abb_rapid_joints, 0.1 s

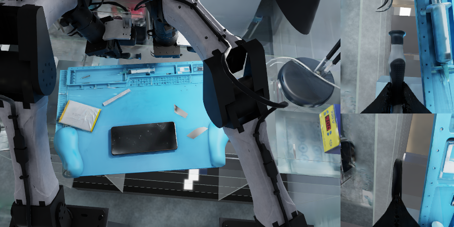R joints 30 150 136 -69 3 113, 462 32 19, 13 1 -99, -98 -12 -13, 0. L joints 1 134 103 -59 25 88, 446 166 20, 1 -42 -91, -100 -4 1, 13. Camera 1 0 702, 38 1 -93, 8 -100 2
T_ROB_R: MoveAbsJ [30.3,150.0,136.1,-68.8,3.5,112.7], vmax, fine, tool0;
T_ROB_R: g_MoveTo 0.0;
T_ROB_L: MoveAbsJ [0.9,133.7,103.2,-58.7,24.9,87.9], vmax, fine, tool0;
T_ROB_L: g_MoveTo 13.5;

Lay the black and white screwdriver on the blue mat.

T_ROB_R: MoveAbsJ [30.3,150.8,136.7,-69.4,3.3,112.6], vmax, fine, tool0;
T_ROB_L: g_MoveTo 0.0;
